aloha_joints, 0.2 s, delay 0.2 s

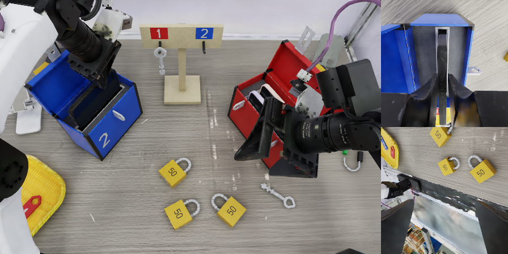R joints 18 69 69 -63 -26 34, 203 -142 228, 25 55 -80, -9 -81 -59, 86. L joints -14 119 122 -74 6 18, 421 194 189, 28 -18 -94, -54 -84 0, 13. Camera 5 0 720, 48 -2 -88, -1 -100 2
[-0.242, 2.073, 2.131, -1.297, 0.105, 0.311, 0.15, 0.306, 1.203, 1.203, -1.097, -0.454, 0.599, 0.99]

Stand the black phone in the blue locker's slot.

[-0.242, 2.070, 2.114, -1.281, 0.109, 0.308, 0.00, 0.306, 1.203, 1.203, -1.097, -0.454, 0.599, 1.00]
